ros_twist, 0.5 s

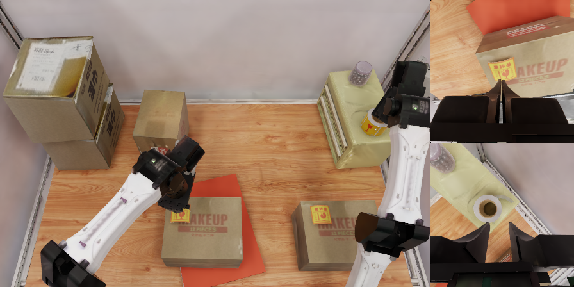R 491 -463 289, 52 -49 -69, -66 -75 4, 37. L 281 99 182, 18 -5 -98, -23 -97 0, 0. Camera -6 -5 1027, 49 1 -87, 0 -100 -1

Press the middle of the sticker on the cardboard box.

right_twist: {linear: {x: 0.002, y: -0.001, z: -0.002}, angular: {x: 0.00, y: 0.00, z: -0.01}}
right_gripper: {position: 0.038}
left_twist: {linear: {x: 0.012, y: -0.010, z: -0.028}, angular: {x: -0.03, y: -0.04, z: -0.01}}
left_gripper: {position: 0.000}
